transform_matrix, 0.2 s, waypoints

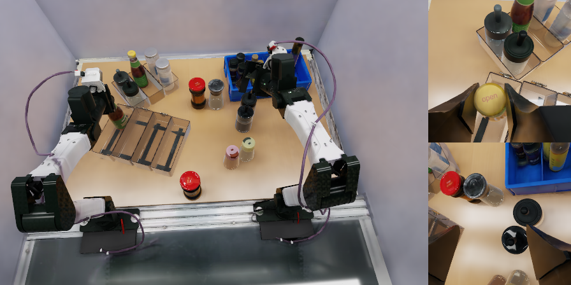R 383 -207 242, 81 29 -51, 11 -93 -35, 86. L 396 305 188, 94 1 -35, 1 -100 1, 32. Camera -200 -49 955, 46 -2 -89, -6 -100 0
right matrix: 0.577 0.107 0.810 0.383 -0.233 -0.929 0.289 -0.207 0.783 -0.355 -0.511 0.242; gripper: 0.086
left matrix: 0.354 0.011 0.935 0.396 0.009 -1.000 0.008 0.305 0.935 0.006 -0.354 0.188; gripper: 0.032

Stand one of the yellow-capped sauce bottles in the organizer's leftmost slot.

right matrix: 0.577 0.107 0.810 0.383 -0.233 -0.929 0.289 -0.207 0.783 -0.355 -0.510 0.242
left matrix: 0.370 0.018 0.929 0.395 0.012 -1.000 0.015 0.306 0.929 0.005 -0.370 0.182; gripper: 0.015
